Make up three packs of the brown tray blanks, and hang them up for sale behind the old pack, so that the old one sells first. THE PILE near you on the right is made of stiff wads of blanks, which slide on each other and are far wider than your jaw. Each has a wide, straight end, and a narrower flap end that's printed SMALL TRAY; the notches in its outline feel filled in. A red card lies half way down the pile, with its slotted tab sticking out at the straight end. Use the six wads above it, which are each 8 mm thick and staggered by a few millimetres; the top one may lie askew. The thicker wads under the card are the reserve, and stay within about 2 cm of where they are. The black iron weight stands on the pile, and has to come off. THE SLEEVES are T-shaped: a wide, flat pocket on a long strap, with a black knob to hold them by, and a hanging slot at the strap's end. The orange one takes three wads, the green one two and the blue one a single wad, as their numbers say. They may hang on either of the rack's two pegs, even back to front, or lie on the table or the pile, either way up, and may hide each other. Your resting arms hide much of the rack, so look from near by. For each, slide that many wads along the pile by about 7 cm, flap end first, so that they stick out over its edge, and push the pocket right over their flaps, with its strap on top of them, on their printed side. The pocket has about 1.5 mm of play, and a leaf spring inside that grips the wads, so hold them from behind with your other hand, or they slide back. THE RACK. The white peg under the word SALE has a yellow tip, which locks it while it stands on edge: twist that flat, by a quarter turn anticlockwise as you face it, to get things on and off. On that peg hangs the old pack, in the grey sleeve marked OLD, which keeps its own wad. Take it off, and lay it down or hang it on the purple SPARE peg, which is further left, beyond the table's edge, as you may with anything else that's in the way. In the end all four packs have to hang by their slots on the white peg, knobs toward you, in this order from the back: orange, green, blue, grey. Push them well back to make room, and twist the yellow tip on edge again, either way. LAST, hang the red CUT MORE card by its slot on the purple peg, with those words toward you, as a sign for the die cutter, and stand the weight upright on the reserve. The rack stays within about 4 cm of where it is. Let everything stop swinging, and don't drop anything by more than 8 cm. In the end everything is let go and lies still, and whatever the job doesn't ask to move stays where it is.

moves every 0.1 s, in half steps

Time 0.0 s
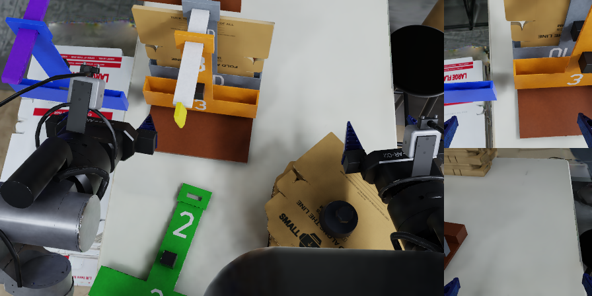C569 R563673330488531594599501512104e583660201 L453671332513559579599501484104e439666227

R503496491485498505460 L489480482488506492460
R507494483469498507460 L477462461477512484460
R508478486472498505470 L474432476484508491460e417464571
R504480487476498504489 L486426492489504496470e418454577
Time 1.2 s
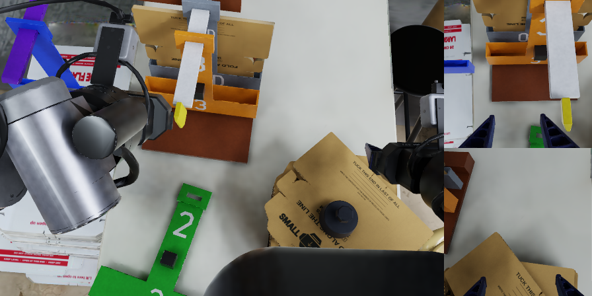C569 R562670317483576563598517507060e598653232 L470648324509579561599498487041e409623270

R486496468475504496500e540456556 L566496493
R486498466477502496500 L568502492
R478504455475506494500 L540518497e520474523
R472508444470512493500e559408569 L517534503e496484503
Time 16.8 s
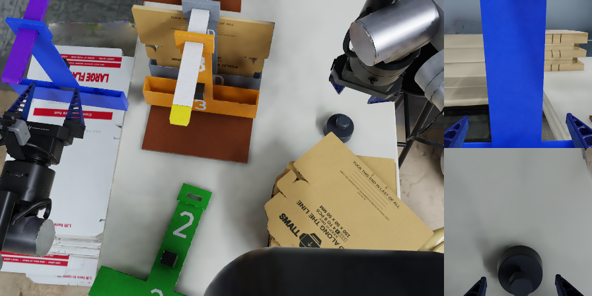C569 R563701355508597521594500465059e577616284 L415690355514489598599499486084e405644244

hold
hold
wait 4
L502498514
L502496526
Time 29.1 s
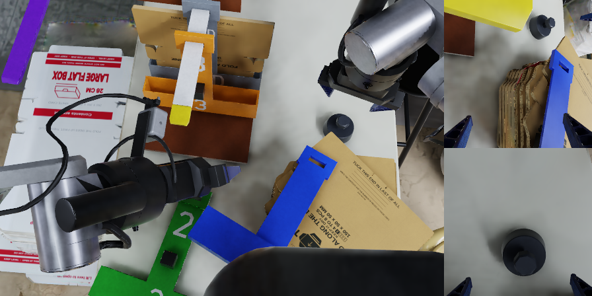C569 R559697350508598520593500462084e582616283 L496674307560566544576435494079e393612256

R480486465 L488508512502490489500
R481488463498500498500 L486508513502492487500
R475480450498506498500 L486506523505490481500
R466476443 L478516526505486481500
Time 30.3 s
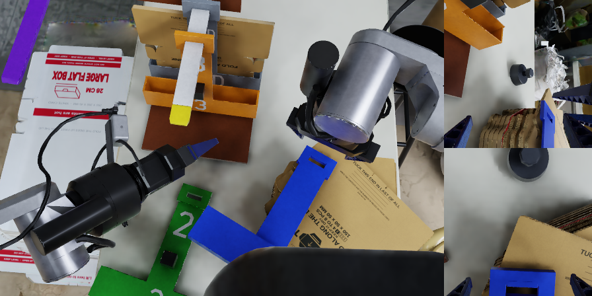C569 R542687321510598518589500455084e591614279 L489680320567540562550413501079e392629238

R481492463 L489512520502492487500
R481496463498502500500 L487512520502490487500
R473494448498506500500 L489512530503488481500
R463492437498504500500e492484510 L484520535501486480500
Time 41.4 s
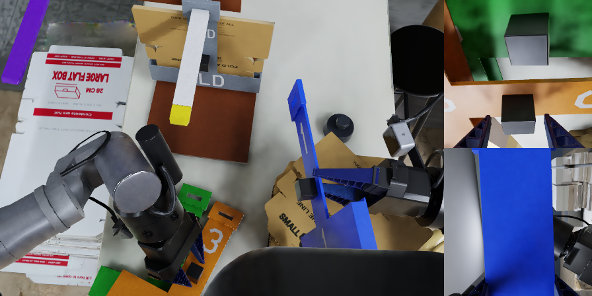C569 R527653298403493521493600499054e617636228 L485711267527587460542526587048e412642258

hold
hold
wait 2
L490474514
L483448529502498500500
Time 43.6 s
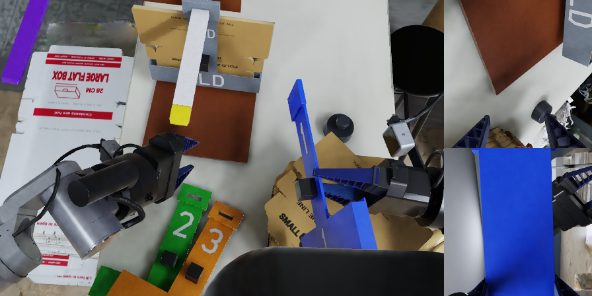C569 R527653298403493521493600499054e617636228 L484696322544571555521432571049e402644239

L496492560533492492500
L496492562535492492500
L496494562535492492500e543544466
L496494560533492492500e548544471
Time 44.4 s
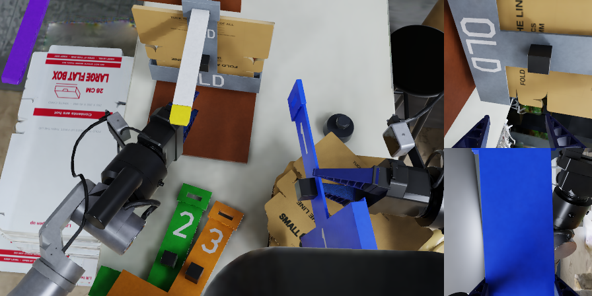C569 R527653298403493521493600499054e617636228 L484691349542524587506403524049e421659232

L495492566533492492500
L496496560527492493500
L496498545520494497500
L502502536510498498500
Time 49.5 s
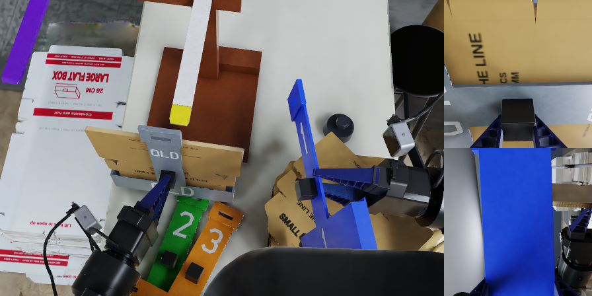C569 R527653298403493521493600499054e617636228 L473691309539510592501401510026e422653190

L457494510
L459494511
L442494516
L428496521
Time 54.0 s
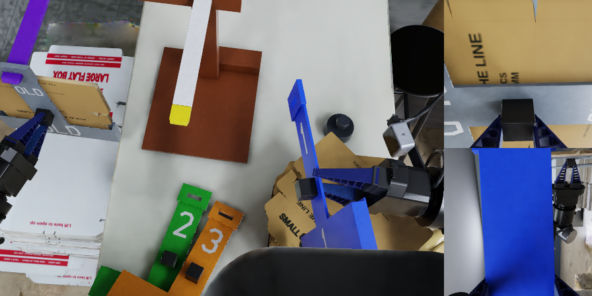C569 R527653298403493521493600499054e617636228 L413690340538502592500400503026e400644229

L507500550498500500490
L503500528
L502500524
L502500526
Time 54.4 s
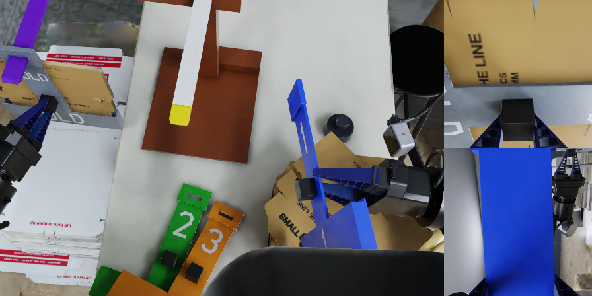C569 R527653298403493521493600499054e617636228 L414690346538503592500400504026e402645235

L502500526
L501500520
L501500516
L502502514498500500490
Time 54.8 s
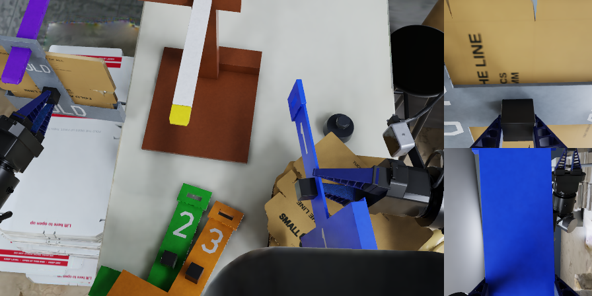C569 R527653298403493521493600499054e617636228 L415690350538503592500400504026e403645239

L502502514
L500502514
L500502514
L502500510
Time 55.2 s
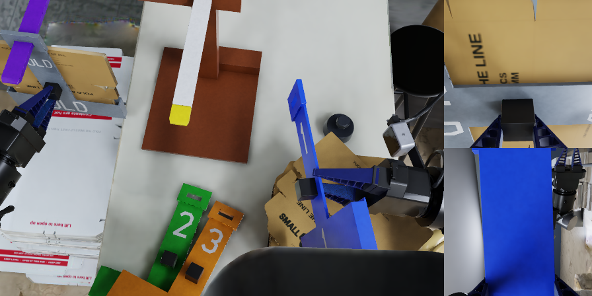C569 R527653298403493521493600499054e617636228 L415690352538504592500400504026e404645241

L501500504
hold
hold
hold
L500502500498500500525
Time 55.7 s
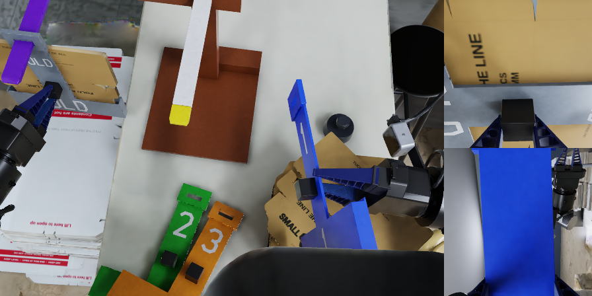C569 R527653298403493521493600499054e617636228 L415690353538504592500400504029e405645242

L500500500498500500525
L498502500498500502518
L494506499
L496506499
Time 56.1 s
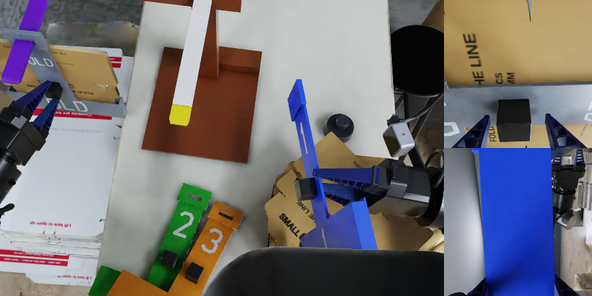C569 R527653298403493521493600499054e617636228 L415690353538504592500400505049e404645241

hold
hold
L493498473
L485496448500502498500
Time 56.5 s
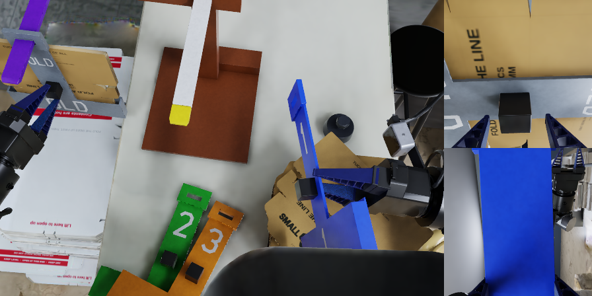C569 R527653298403493521493600499054e617636228 L414690349539505592501400505049e402644238

L511490445492506489500
L547482457485512482500
L551480469487514486500
L552484471487514486500
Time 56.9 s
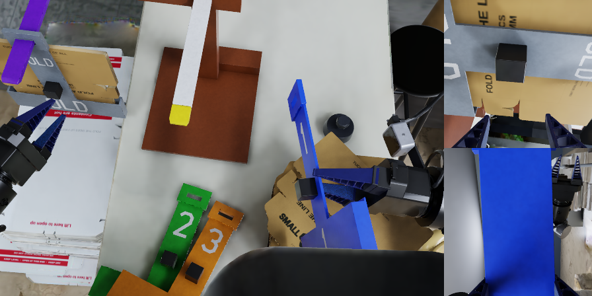C569 R527653298403493521493600499054e617636228 L421687341546509588492401515049e396639230

L558482470485514482500
L552484473487512484500
L552486473485512484500
L558484470483514483500
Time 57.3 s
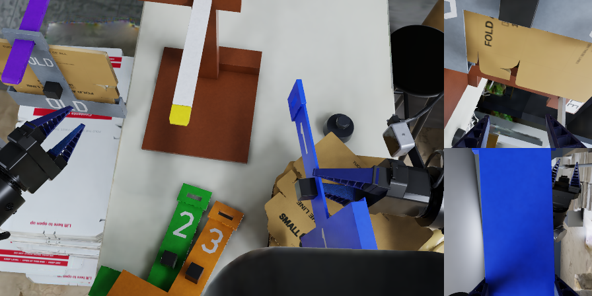C569 R527653298403493521493600499054e617636228 L431685336554512583483405525049e392635228

L550484473487512486500
L550486473487512486500
L558484470483514483500
L548484475487512486500
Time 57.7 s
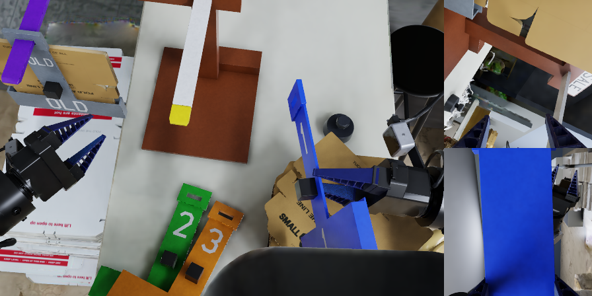C569 R527653298403493521493600499054e617636228 L442682330563515576475411538049e390630227

L551482477487514484500
L560480471484516480500
L549480477489512486500
L549480477487512486500
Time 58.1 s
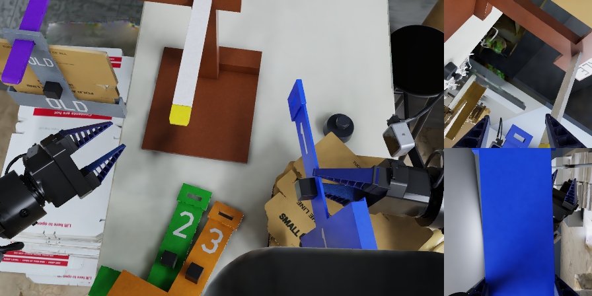C569 R527653298403493521493600499054e617636228 L453678324572514568469419550049e388627229

L558478474482516481500
L549482479487512486500
L549482477489512486500
L558480472484516480500
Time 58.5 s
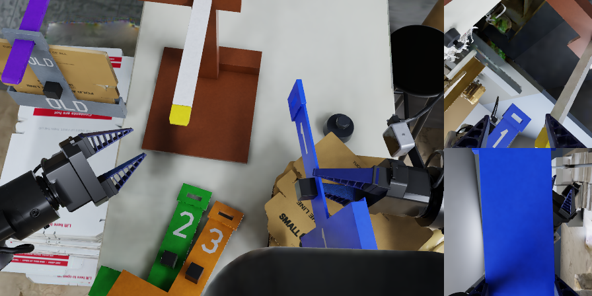C569 R527653298403493521493600499054e617636228 L462676320578513561465428560049e388626231

L547482478489514486500
L547480480489512486500
L558478474484514480500
L549480477489512484500
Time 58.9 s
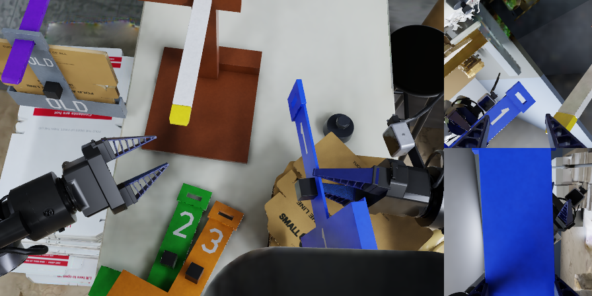C569 R527653298403493521493600499054e617636228 L474672314586508551463441572049e389626235

L547480478487514486500
L558478474482516481500
L547480480489512484500
L547482478489514484500
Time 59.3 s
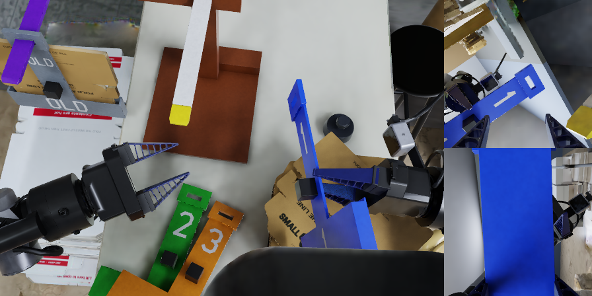C569 R527653298403493521493600499054e617636228 L483669309591503542464453581049e391628238

L558476472484516480500
L545482480489512486500
L545480478489512486500
L556478474484516480500
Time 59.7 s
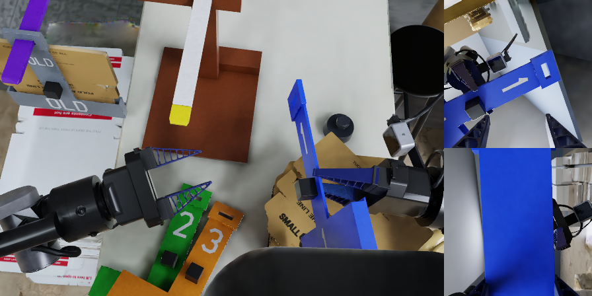C569 R527653298403493521493600499054e617636228 L493665304594496533468466588049e393631241

L545480478489514484500
L541482481489512486500
L555480476482516481500
L543482480487512486500
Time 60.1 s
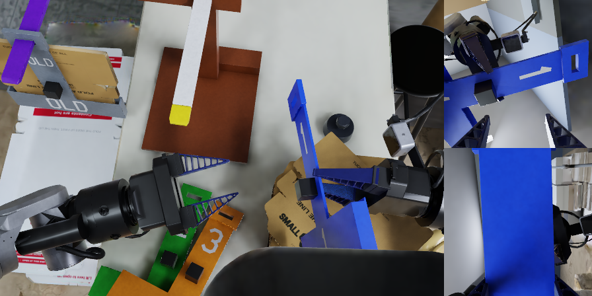C569 R527653298403493521493600499054e617636228 L503661299596487524474479594049e398635245

L541482481489512486500
L554478474484516480500
L541482481489512486500
L540484485490510488500
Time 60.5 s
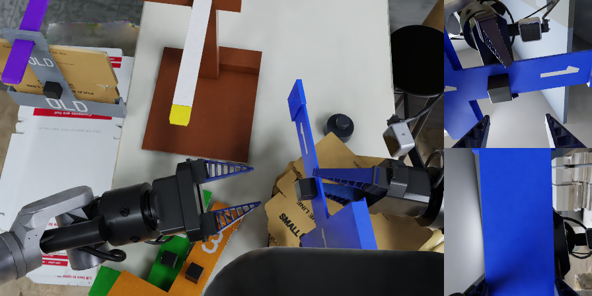C569 R527653298403493521493600499054e617636228 L512658295596479517481490598049e403639248

L550480481485512484500
L549480479487514484500
L539486493494508491500
L533488502
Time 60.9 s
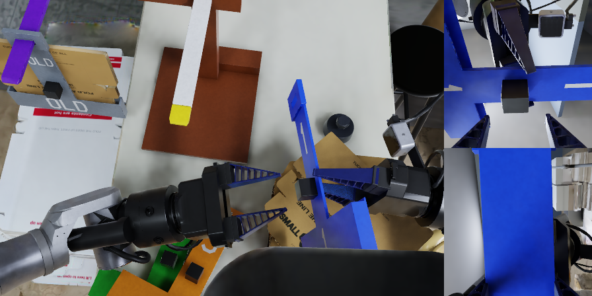C569 R527653298403493521493600499054e617636228 L521655292595473512487499599049e408643251

L527490503
L523490502
L520490501
L516490501
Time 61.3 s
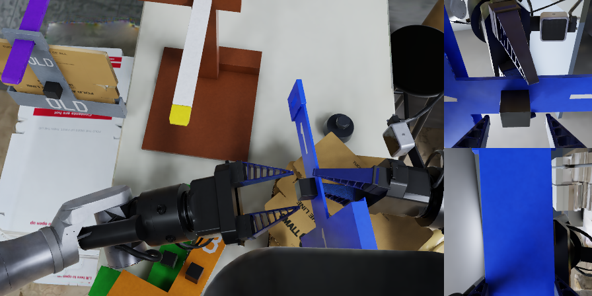C569 R527653298403493521493600499054e617636228 L525654292595473512487499599049e410645252

L514490502
L514492502
L514492502
L513492502500500498500
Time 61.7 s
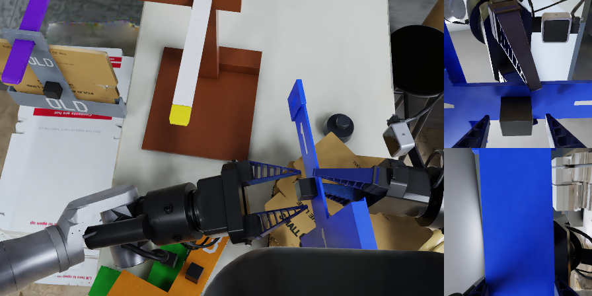C569 R527653298403493521493600499054e617636228 L527653292595473512487499599049e412645253

L508492501
L504494501e502494510
L502494502e502494510
hold
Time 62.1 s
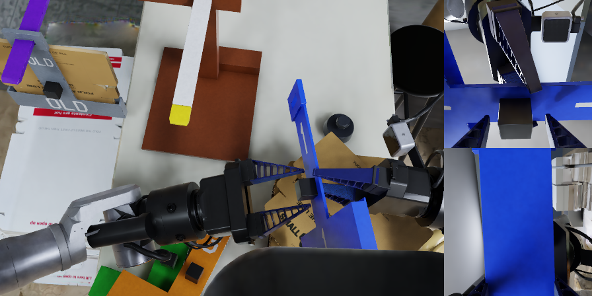C569 R527653298403493521493600499054e617636228 L528653293595472513487500599049e412645254

hold
hold
L500498500500502500460
L500498500500502500460
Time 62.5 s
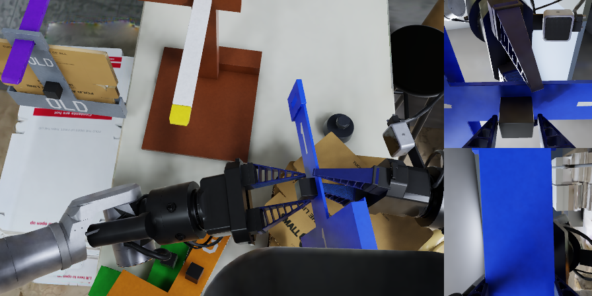C569 R527653298403493521493600499054e617636228 L528652292595472512488499599031e412645254

L500502500500500500473
L498502502500500500484
L498502502500500500484
L500502502500500500484
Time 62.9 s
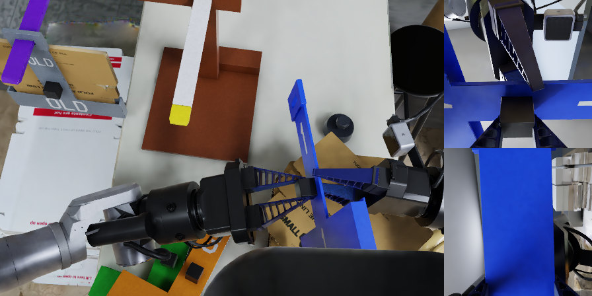C569 R527654298403493521493600499054e617636228 L528652292595472511488499599026e412644255

hold
hold
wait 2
R500498500500500500540
R500498500500500500540
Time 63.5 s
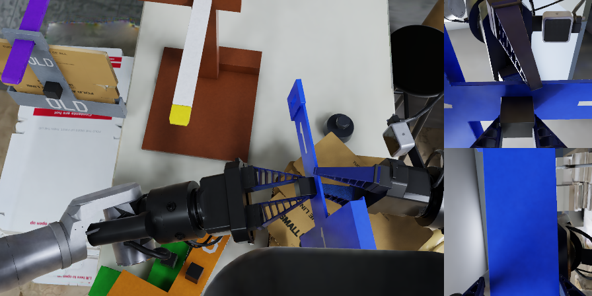C569 R527653298403493521493600499072e617636228 L528653293595472512488499599026e412645255

R500502500500500498532
R500502500500500498512 L500496498
L500496498
L500496498
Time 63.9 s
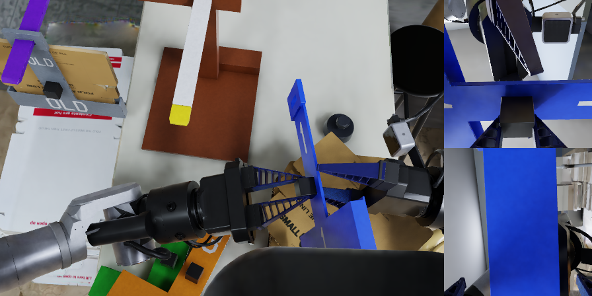C569 R527653298403493521493600499094e618636228 L528653293595472512488499599026e412645255

hold
hold
R530504495
R559506488500502498500
R548508494
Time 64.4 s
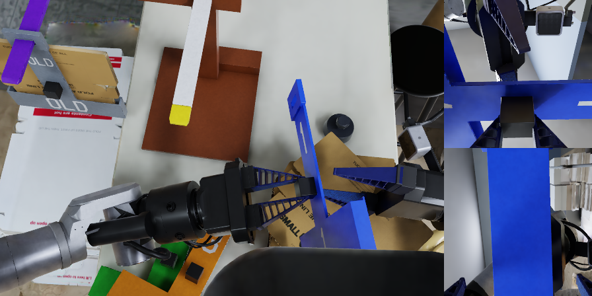C569 R534654297403494522494600499094e620633226 L528653293595472512488499599026e412644255

R531516501489506486500
R529524505483508474500
R528524507482508469500
R523524506480508469500
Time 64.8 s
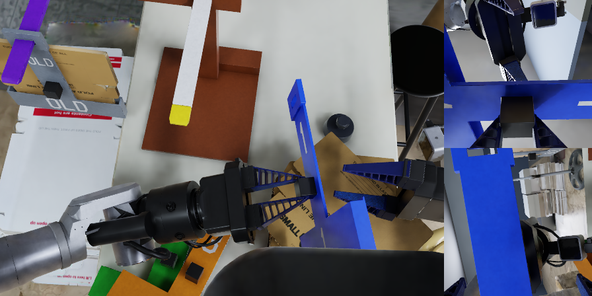C569 R540658298405515527512598486094e625623225 L528652293595472512488499599026e411644254

R521524504481508471500e520444501 L507506484504494513490
R521528504481508471500e517446503 L513514469511490529490
R522524508483508471500 L515514457512490532490
R521522506482508469500 L515510459510490533490
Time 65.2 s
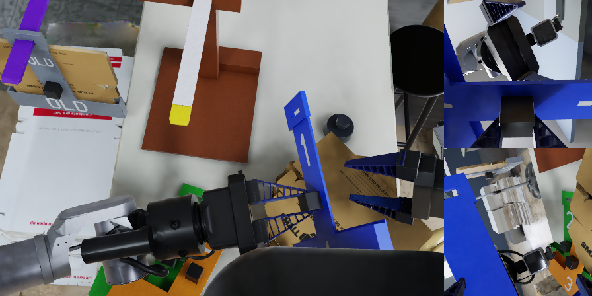C569 R545664300413540529532590471094e628610227 L531656287598491517482489598026e406641251

R521522506480508469500 L515510459508492533490
R521524506481506471500 L516512461508494533490
R521524506483506471500 L514514465506498533490
R522522508483508471500 L513514467506500535490
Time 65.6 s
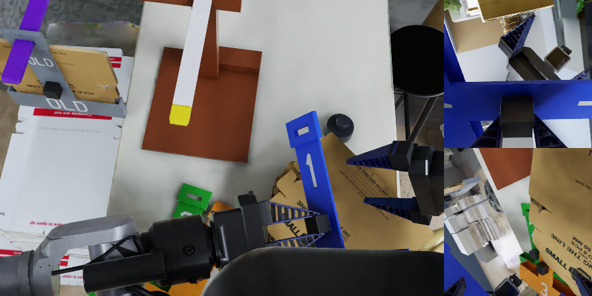C569 R550670302427563527548575455094e629598232 L533659281596515521482480596026e402638250

R520522509483508471500 L513514469504502536490
R520522509483506471500 L513514469502506536490
R521520506480506469500 L510516474502508536490
R520520509481506471500 L508518478502510534490e525464565
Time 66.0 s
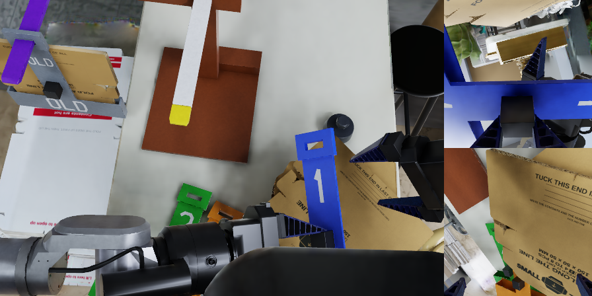C569 R555675303445581520560555442094e627595239 L535663276590540518491475597026e405631260

R520522511483506471500 L505520481500514535490
R520522511483508471500 L503520481500518535490
R520520509483508471500 L498520486502520532490
R520522509481508471500 L496522489501520530490e540440556
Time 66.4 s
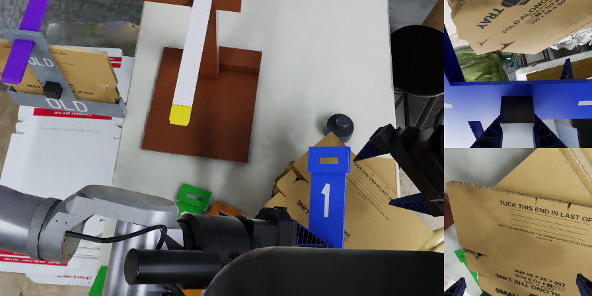C569 R560680304466593510566532432094e623598249 L535668271579561507510477597026e412618274

R520522511481508471500 L491526495501522530490e541440548
R522522510481508471500 L491526495501524530490
R522526510480508469500 L488528502503524528490
R522528510480508469500 L486528500501526526490
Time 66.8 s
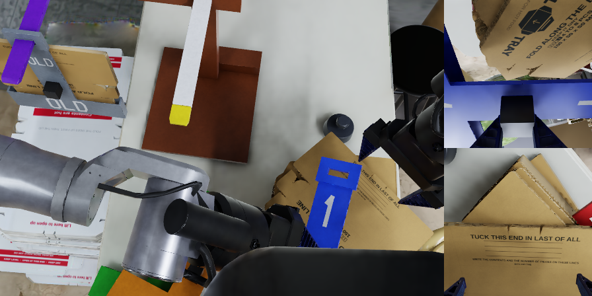C569 R565685306488599498566506425094e616603260 L532673269565576493532482593026e421606283

R511538506489504482500 L484528503501528526490
R505550503497502494500 L485528507504528524490
R502534498e494526501 L483530507504528524490
R501512496e498516498 L481530505504528524490
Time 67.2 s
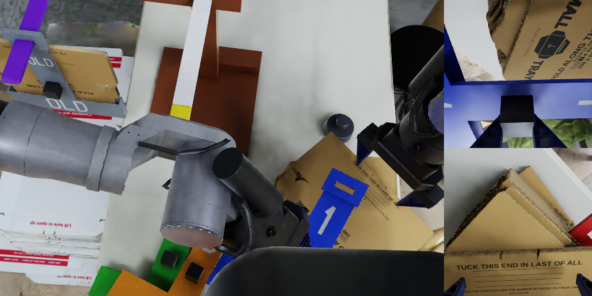C569 R567692307493600495564500424094e613607264 L529678269548586482554488584026e430600287

L483530507504528522490e542508511
L483530505503530520490e542514511
L487530506505530519490
L487528508505526517490
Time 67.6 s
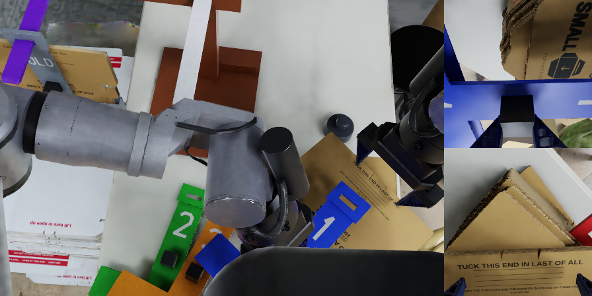C569 R567692307493600495564500424094e613608264 L526683270532592476570494571026e439601289

L491522506504516511490
L497518507501506508490
L503516506
L503516508
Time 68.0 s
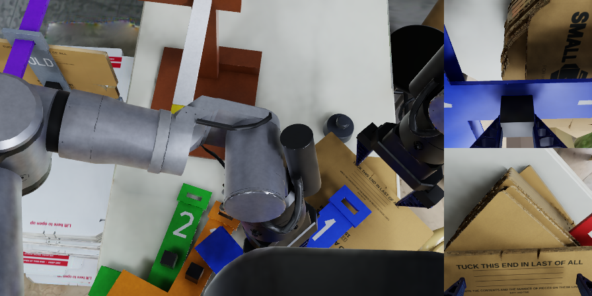C569 R567692307493600495565500424094e613608264 L526687271525594475575497565026e444602290

L503516506
L503516504498502502490
L503514504
L501514506499500504490
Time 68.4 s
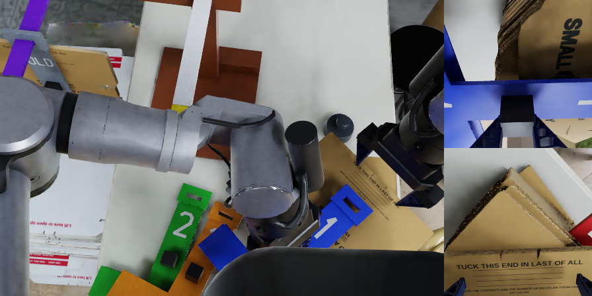C569 R567692307493600495565500424094e613608264 L527689272525594475576497565026e446604290

L498512502
L498508500
L496504499
L496504499
L496504499
L496504499
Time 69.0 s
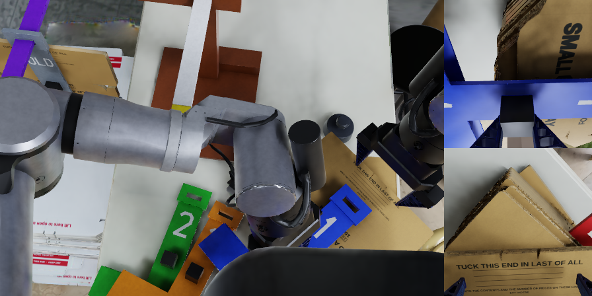C569 R567692307493600495565500424094e613608264 L527690272524594475576498565026e447604290

L498504498
hold
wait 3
R500506500
R500512500
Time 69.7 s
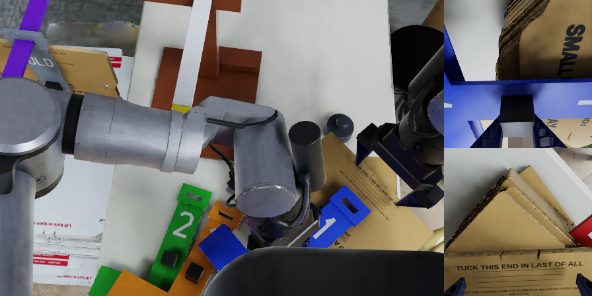C569 R567692307493600495565500424094e613608264 L527690272523594475576499565026e447604290

R500514500
R500514498
R500514498
R500514500
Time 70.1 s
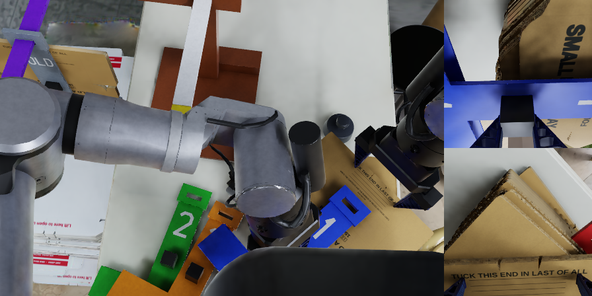C569 R567695307493600495565500424094e612609264 L527690272523594475576499565026e447604290

R500500500
R500500500
R500498500
R500496500
R502496500
R502496500
hold
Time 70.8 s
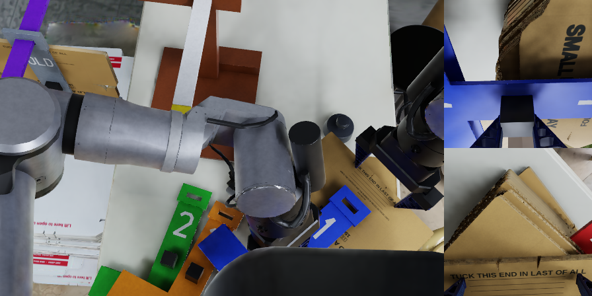C569 R567694307493600494565500424094e612609264 L527690272523594475576499565026e447604290

L500504500
L502510502
L504512501
L504510501
